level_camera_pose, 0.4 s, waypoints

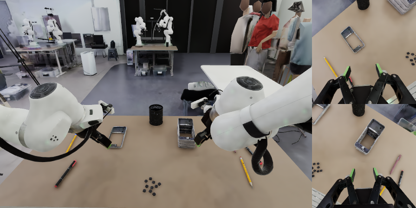R 203 474 585, -14 90 41, 84 -11 53, 62. L -227 475 576, 19 87 45, 84 9 -53, 81. Camera 585, 0 46 89, 100 0 0
R551619396486590541584489553062 L443619394519587545584509447081

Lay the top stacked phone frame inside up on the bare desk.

R549621422498598521599498516018
